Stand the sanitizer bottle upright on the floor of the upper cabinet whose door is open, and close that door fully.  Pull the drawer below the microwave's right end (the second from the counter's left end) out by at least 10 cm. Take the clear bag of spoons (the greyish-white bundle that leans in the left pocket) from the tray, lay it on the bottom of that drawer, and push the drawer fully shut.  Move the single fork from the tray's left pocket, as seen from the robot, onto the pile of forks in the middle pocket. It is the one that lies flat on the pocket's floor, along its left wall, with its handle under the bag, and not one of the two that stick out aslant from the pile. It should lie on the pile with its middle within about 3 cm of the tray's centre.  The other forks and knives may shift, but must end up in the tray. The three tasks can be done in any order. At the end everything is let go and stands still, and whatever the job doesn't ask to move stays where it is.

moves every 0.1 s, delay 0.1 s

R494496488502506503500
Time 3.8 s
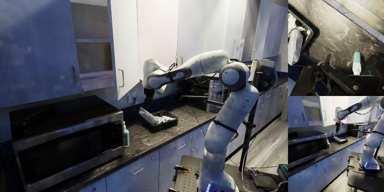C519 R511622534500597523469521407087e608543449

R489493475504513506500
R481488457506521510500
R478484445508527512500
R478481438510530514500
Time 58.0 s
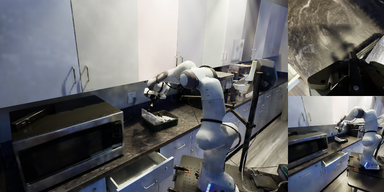C519 R510656597463593506507496600000e579556490

R500500498
hold
hold
hold
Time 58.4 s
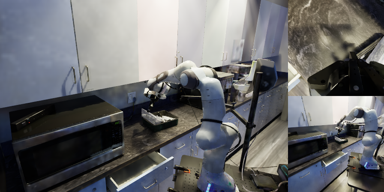C519 R510656596463593506507496600000e579556489

hold
R502501502502494499514
R504502503505487497500
R505503505508478496508
R506504506510472495500
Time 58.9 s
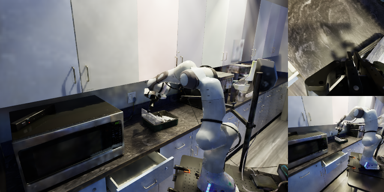C519 R511656597464593506503495600011e579556489

R507504508511468495504
R507504510511466495507
R508505512512465495511
R507505514512464495505
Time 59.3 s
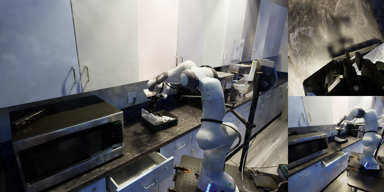C519 R514657597469595506471484594018e579556489

R505506515512464495512
R504506515512463494507
R503507516512463494512
R502508517513463495506
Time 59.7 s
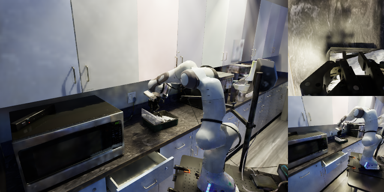C519 R518658598474596507439478576031e580556490

R502508519513463495512
R502509520513463496506
R502509520514463496513
R502509520514463496509
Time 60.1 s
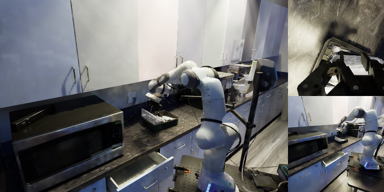C519 R520659600478597509415476547042e580556491

R503509519514463495513
R504510517514463495507
R504510516514463495513
R504510516514463495507
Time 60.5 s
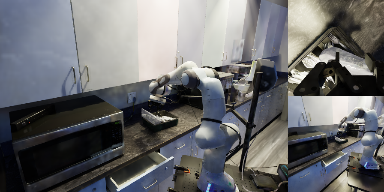C519 R522660603480597514403479511057e581556492

R504510516514463495511
R504509516514463496506
R505509515514463496524
R505509515515463496519
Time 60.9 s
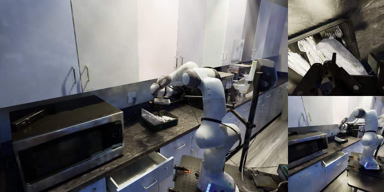C519 R525662605481597518404485478068e582556492

R506509515515463495517
R505509515514464495509
R506512516514465495500
R507515519514466496500
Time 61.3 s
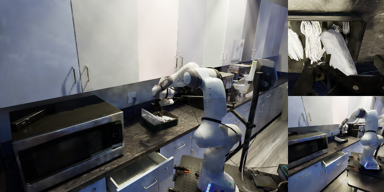C519 R528664607480595523419497441087e585557493

R510523523513467496500
R512529526512469496500e507517525
R510537528511474497500e505521530
R506541528510478499500
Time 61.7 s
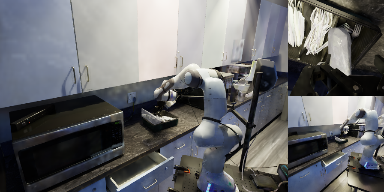C519 R532669611478594526442509419087e587558496

R500537524507485501500
R495531521505491502500
R493518519503495503500
R491508517503497504500
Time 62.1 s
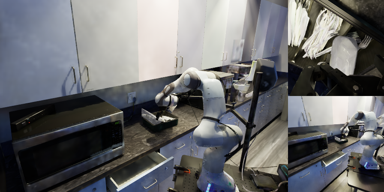C519 R535680613477594527454514412087e588563502

R492501517503498504500
R493499516503498504500
R494499515503498503500
R494500514503498503500
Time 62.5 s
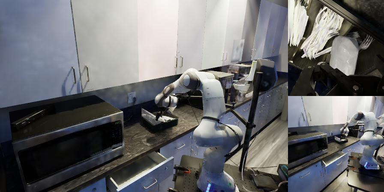C519 R534681614477593527455514412087e588564503

R495502512502499503500
R496503509
R497502505
R498501502
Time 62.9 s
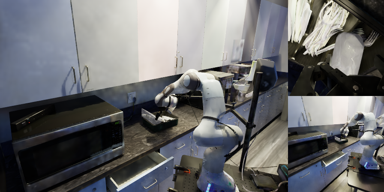C519 R533681617474592529456515412087e588565505

hold
R500498498
R500498498
R501498498
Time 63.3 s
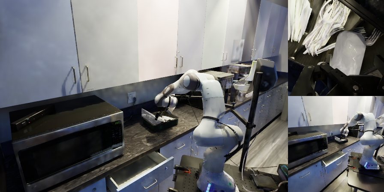C519 R533682618474592529456515412087e588566506

R501499498
R501499498
R501499498
R501499498
R501499498
R501505499499500500500
R501510501498500501500
R500516502497499501500
R500521504496499501500
R499523505497499501500
R498523507497499501500
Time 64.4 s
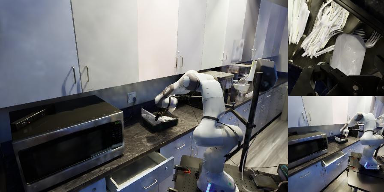C519 R533684618473592527456513411087e588567507

R497521507
R496520508
R496519508
R496518508
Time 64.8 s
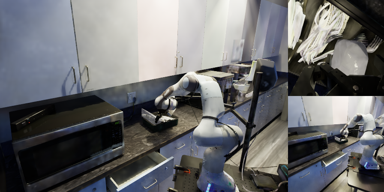C519 R533689618473593526456512411087e588570510

R496518508
R496519508
R496518508
R496518508
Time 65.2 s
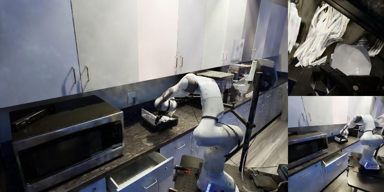C519 R533693619473593525456511411087e588573512

R496514508
R497510507
R497507507
R497505506
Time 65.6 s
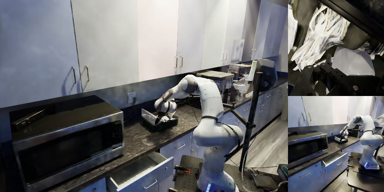C519 R533696619472593524456510411087e588575513

R497505506501499501460
R497505505501499501460
R497505505500500501460
R498505503500500500460
